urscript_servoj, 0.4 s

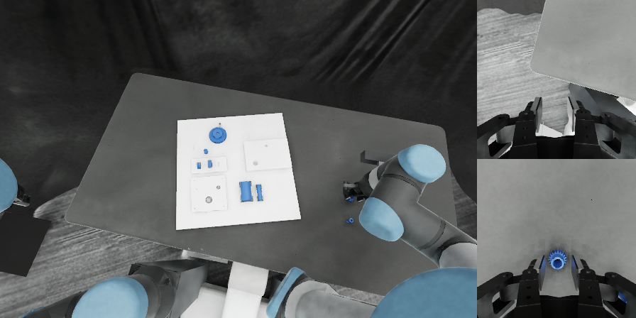R joints -208 -87 142 -145 -90 -28, 372 -294 39, 0 1 -100, -1 -100 -1, 30. L joints -149 -121 125 -95 -90 16, 164 506 268, 0 0 -100, 26 -96 0, 29. Camera 143 26 758, 37 7 -93, 18 -98 0
servoj([-3.6326, -1.5165, 2.4712, -2.5276, -1.5671, -0.4833]) # right
rq_move(166) # right
servoj([-2.6052, -2.1114, 2.1897, -1.6501, -1.5670, 0.2737]) # left
rq_move(168) # left

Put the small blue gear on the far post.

servoj([-3.6324, -1.4982, 2.4761, -2.5461, -1.5666, -0.4831]) # right
